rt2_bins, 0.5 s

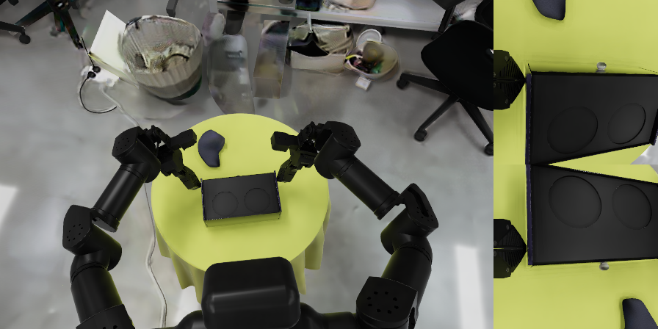R 514 -153 70, -10 39 -91, 99 0 -11, 0. L 521 129 68, -20 -40 -89, -97 -2 23, 0. Camera -34 -4 1240, 46 -3 -89, -10 -99 -2

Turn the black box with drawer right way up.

0 131 128 124 128 127 128 255 131 128 123 128 128 128 255
